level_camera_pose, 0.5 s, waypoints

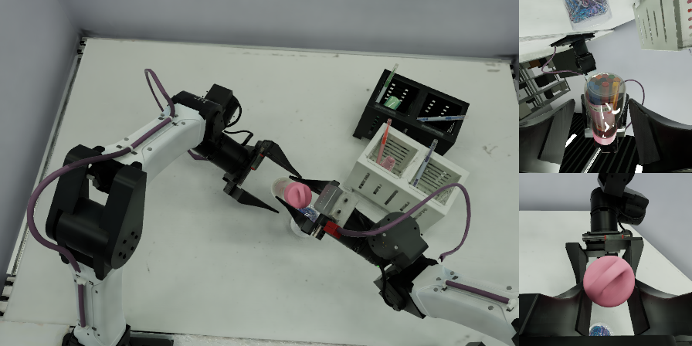R 57 657 261, -83 -5 56, 54 -30 79, 40. L 49 695 276, 79 49 -37, 54 -29 79, 71. Camera 845, 1 91 41, 100 -1 0
R514664315417495556554470579040 L512674319579549463554471579071

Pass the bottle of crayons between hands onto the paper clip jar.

R519672313423516561559483579000 L501666322578549462555474579071
